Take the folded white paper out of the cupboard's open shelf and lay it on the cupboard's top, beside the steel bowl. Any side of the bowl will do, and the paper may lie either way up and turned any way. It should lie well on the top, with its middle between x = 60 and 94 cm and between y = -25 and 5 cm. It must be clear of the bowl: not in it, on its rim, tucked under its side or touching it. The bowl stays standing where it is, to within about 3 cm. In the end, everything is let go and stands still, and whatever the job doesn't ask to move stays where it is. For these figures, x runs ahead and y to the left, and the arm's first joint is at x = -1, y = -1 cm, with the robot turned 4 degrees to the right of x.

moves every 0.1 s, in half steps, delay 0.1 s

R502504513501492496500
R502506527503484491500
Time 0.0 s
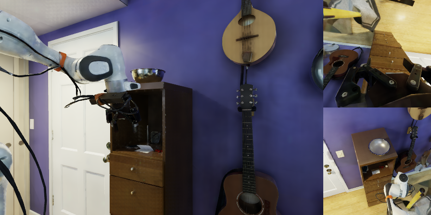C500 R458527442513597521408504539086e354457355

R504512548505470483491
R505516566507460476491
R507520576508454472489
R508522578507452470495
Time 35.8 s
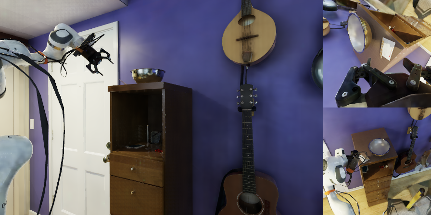C500 R419444521574566513434575500086e333469421

hold
hold
hold
hold
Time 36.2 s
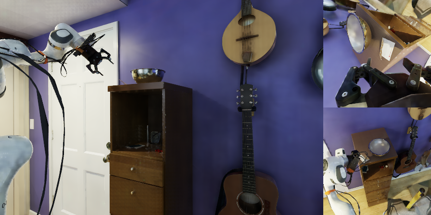C500 R420445521574566513433575500086e333469421

hold
hold
hold
hold
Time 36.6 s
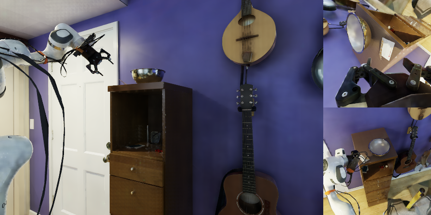C500 R419445521574566513433575500086e333469421

hold
hold
hold
hold
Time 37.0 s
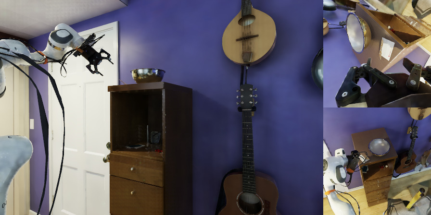C500 R419445521574566513433575500086e333469421

hold
hold
hold
hold
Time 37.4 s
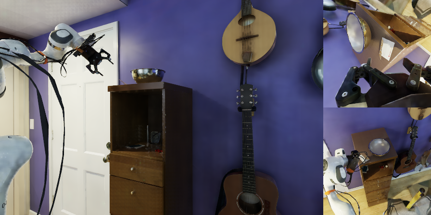C500 R419445521574566513433575500086e333469421

done
